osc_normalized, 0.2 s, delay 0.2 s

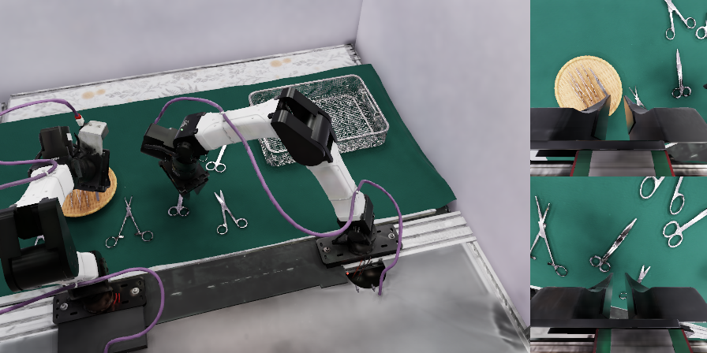R 220 68 54, 36 13 -92, 41 -91 4, 22. L 280 274 86, 63 -29 -72, -42 -91 0, 28. Camera -510 49 1008, 60 -14 -78, -23 -97 0

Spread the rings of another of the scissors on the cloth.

[-0.018, -0.010, -0.063, 0.007, 0.000, -0.002, 0.51, -0.063, -0.091, -0.024, -0.051, -0.053, -0.213, 0.21]
